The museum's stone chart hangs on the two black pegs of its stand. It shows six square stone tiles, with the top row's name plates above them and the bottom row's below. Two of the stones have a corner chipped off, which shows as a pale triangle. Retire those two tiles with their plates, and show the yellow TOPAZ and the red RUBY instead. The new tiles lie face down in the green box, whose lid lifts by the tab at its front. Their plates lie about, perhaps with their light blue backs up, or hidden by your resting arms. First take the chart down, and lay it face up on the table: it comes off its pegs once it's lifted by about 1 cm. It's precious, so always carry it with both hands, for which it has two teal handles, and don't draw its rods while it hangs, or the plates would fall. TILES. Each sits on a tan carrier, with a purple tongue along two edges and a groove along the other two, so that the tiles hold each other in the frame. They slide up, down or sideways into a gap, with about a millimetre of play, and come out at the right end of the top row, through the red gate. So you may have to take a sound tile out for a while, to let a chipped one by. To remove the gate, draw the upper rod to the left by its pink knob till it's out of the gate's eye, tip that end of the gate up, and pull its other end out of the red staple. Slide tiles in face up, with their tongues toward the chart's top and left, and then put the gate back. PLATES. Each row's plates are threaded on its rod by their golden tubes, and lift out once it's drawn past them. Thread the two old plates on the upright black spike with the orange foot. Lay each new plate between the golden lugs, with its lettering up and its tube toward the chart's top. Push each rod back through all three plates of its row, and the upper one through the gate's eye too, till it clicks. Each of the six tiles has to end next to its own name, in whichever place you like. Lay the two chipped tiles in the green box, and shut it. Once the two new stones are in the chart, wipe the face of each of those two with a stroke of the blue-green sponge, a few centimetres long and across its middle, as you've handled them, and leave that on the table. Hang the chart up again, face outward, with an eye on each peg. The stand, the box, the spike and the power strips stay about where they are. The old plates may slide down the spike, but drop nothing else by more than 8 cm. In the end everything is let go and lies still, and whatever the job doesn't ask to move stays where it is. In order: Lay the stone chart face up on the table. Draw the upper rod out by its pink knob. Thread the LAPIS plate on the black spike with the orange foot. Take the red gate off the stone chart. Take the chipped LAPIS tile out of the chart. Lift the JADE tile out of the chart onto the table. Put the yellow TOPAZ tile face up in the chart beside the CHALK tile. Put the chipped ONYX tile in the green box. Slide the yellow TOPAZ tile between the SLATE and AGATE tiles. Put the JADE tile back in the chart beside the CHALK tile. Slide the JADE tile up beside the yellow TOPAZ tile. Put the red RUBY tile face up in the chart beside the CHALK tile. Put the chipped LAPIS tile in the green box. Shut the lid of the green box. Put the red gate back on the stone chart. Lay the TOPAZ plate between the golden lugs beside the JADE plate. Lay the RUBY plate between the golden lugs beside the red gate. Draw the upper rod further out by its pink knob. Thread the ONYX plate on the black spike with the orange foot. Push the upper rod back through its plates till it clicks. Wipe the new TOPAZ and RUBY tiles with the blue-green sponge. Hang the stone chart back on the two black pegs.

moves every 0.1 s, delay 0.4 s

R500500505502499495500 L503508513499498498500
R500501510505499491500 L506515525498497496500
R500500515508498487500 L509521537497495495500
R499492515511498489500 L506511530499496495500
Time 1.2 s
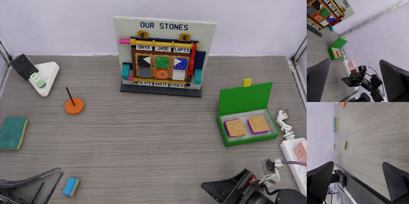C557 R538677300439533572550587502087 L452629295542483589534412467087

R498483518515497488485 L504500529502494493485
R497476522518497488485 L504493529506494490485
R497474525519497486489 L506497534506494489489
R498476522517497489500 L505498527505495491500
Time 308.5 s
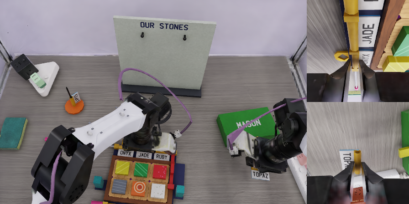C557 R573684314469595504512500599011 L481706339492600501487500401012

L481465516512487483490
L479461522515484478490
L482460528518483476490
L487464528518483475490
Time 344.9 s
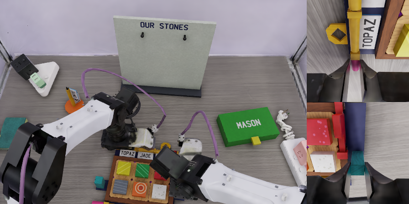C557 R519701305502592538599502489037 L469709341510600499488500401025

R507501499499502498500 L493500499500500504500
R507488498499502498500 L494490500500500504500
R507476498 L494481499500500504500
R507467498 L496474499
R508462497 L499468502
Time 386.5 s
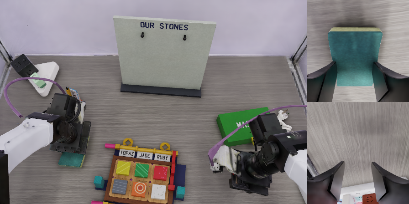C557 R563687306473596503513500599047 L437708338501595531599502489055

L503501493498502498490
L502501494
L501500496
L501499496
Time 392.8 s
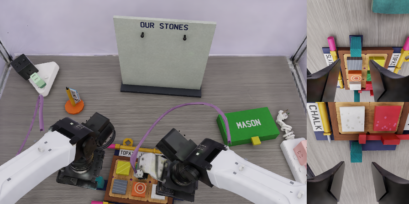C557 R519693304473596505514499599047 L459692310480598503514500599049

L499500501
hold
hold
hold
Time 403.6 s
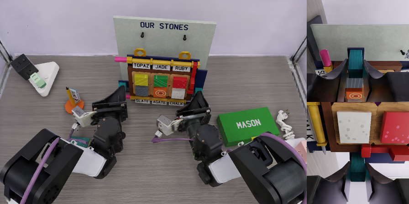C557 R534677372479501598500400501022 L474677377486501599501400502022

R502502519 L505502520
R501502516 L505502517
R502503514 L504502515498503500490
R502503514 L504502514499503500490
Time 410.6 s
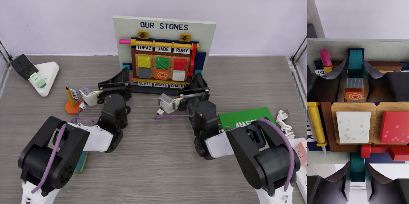C557 R536680392480500598500400500022 L476680397486501599500400501022

R500502502500501500540 L501502502500500500540
R501502502500501500540 L501502502500500500540
R501502502499501500540 L500502502500500500540
R501511501496500499514 L500511501497500501514
R501519499493500498510 L500518500494500502510
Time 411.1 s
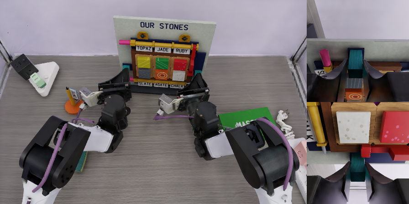C557 R535679393480498598500400498041 L476679398485499599499400499041

R500519499493500498506 L500518499494500503506
R500519499493500498500 L500517499494500503500
R500517499494500498500 L500515499495500502500
R501513499495500499500 L500511499496500502500
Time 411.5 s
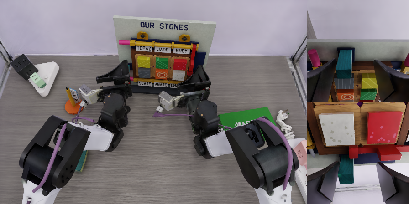C557 R535676393480494598502400494071 L476676398485496599498400496071

R501508499 L499508499
R501504499 L499504499
R500501498 L499502499
hold
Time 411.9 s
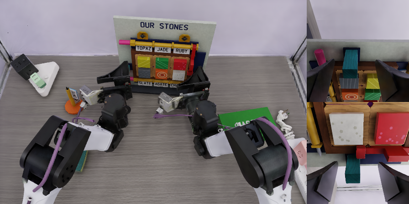C557 R535679393480499598499400499071 L476680398486500599500400500071

R500500487 L498501488
R500500477 L497501477
R499496470 L497499469
R495482470505500502500 L497483470505500497500
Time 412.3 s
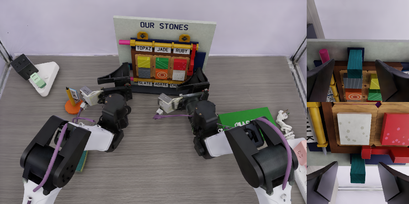C557 R535681393480501598499400500071 L476681398486501599500400501071

R494477474506500503500 L499478474505499498500
R494480478505500502500 L499480478504499498500
R495478477505500502500 L498478477504498499500
R495472476505501503500 L496472476504498498500
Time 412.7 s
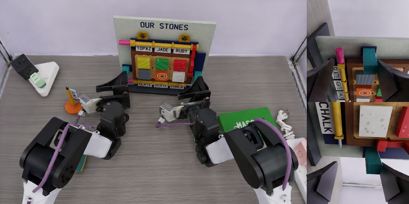C557 R536685385480504598498400504072 L475685390487504599501400504072

R495463477507500504500 L496464477506497497500
R495458486509500505500 L497459485508497496500
R496461489509500505500 L497460489509497496500
R497467489508501504500 L496466489508497497500
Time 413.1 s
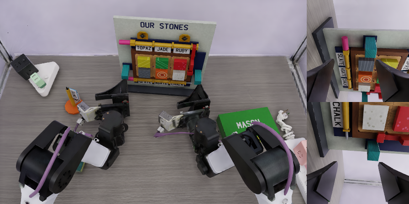C557 R536688377480508598495400508072 L475688383488507599503400508072

R497472487507501504500 L495471488506497497500
R495470488507500504500 L496469488506498497500
R496468489508500504500 L497467490507498497500
R497467490508500504500 L497468490507498497500
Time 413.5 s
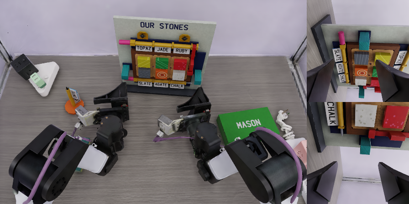C557 R535684375480506598496400506072 L475684379488506599502400506072

R497469490507500504500 L497470490507498497500
R496471492507500504500 L497472492506498497500
R496472494507500504500 L498472494507498497500
R496475496507500504500 L498472497507498497500
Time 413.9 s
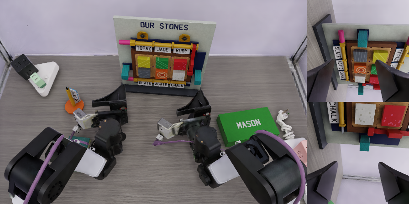C557 R535682371480506598496400506072 L474682377488505599502400506072

R497476497506500504500 L498474497506498497500
R497476498506500504500 L498476498506498498500
R496476498506500504500 L498476498506498498500
R496478498506500503500 L498478498506498498500
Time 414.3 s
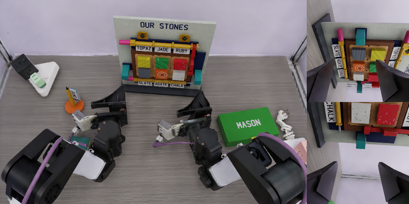C557 R535681370480506598496400505072 L474681375488505599502400505072

R498484499505500503500 L498485499504498499500
R499493500 L499494499
hold
R501502501 L500503500
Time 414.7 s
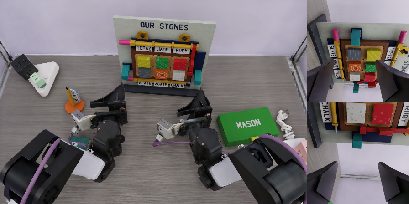C557 R534676369480501598499400501072 L474676375486501599499400501072

R500503501 L500503500
R500503501 L500503500
R500503501 L500503500
R500503501 L500503500
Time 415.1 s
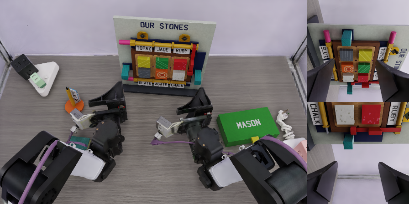C557 R534674369480499598500400499072 L473675374485499599499400499072

R500503501 L500502500
R500503501 L500502501
R500503501 L500502501
R500503501
R500503501 L500502500
R500503501 L500502500
R500502501
R500503501
R500502501 L500502500
R500502501
L500502500
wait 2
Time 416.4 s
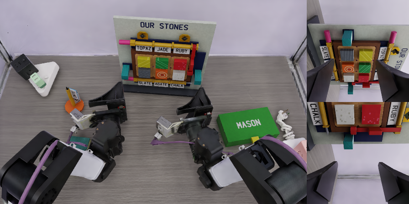C557 R534675369480499598500400499072 L473675374485499599500400499072

hold
hold
hold
hold
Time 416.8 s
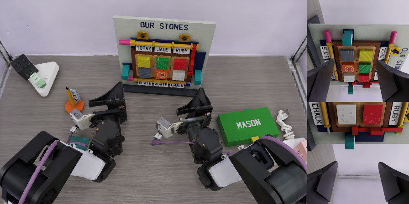C557 R534675369480499598500400499072 L473675374485500599500400499072

done
